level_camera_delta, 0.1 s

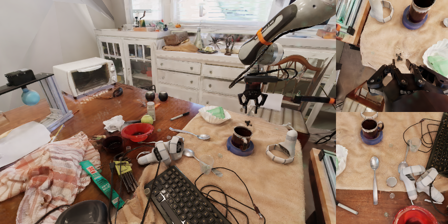R 423 439 722, -2 92 -40, -97 7 22, 40. Camera 512, -1 52 86, 100 1 0

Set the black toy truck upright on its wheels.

R499511521472492505501
